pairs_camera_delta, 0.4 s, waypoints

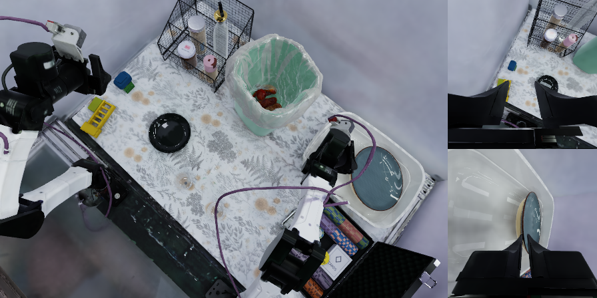R 414 50 878, 80 -11 59, 60 10 -79, 11. L -342 -205 735, 25 -62 74, 96 28 -8, 59. Camera 963, 0 -24 -97

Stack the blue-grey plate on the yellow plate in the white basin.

R: position x=-12 y=+11 z=+40 rotation rx=-1.9 ry=-3.0 rz=-0.3 grip=+1 | L: grip=+1
